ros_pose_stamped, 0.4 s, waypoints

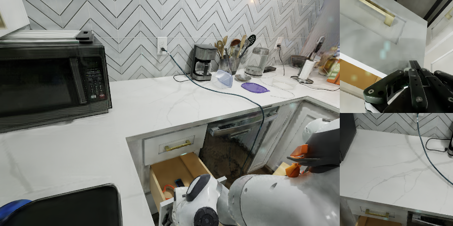R 354 333 -275, 52 -14 -84, -16 95 -26, 3. Camera 87 610 477, 63 -56 -54, -63 -78 6
pose: {position: {x: 0.3540, y: 0.3329, z: -0.2747}, orientation: {x: -0.115, y: 0.953, z: -0.103, w: 0.261}}
gripper: {position: 0.0030}

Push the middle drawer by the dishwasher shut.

pose: {position: {x: 0.4166, y: 0.3185, z: -0.2751}, orientation: {x: -0.114, y: 0.952, z: -0.106, w: 0.263}}
gripper: {position: 0.0038}
